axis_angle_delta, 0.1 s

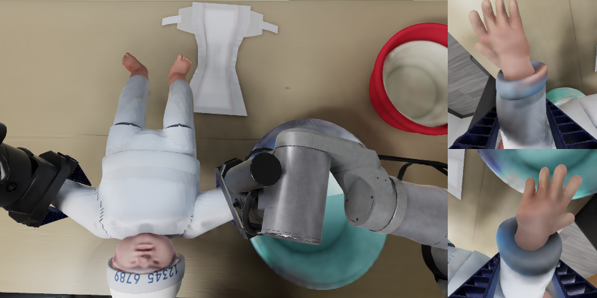R 319 7 285, -4 22 -97, -91 -40 -6, 62. L 325 284 292, -15 -23 -96, 88 -47 -3, 60. Camera 321 9 970, 14 1 -99, 1 -100 -1

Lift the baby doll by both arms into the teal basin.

right position: 0.0 0.0 0.6; rotation: 0.40 -0.51 0.77 0.9; gripper: 2.2
left position: 0.3 -0.4 0.6; rotation: -0.52 -0.59 -0.61 1.0; gripper: 1.9
